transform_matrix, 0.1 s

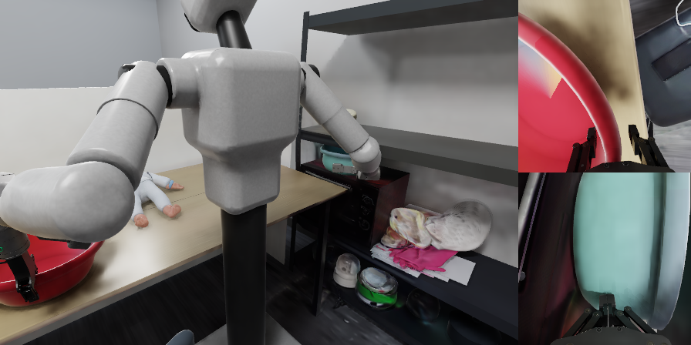R 99 -814 86, 61 -75 -25, 16 -20 97, 0. L 152 481 74, 30 -5 -95, -94 16 -31, 41. Camera -569 427 535, 71 -62 -33, -66 -75 0
right matrix: 0.778 0.161 0.607 0.099 0.628 -0.196 -0.753 -0.814 -0.003 0.967 -0.254 0.086; gripper: 0.000
left matrix: -0.170 -0.938 0.302 0.152 -0.985 0.164 -0.048 0.481 -0.004 -0.305 -0.952 0.074; gripper: 0.041

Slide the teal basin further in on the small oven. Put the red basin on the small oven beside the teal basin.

right matrix: 0.777 0.160 0.609 0.128 0.630 -0.196 -0.752 -0.832 -0.001 0.967 -0.253 0.087
left matrix: -0.170 -0.938 0.304 0.154 -0.986 0.163 -0.048 0.480 -0.004 -0.308 -0.952 0.075; gripper: 0.000
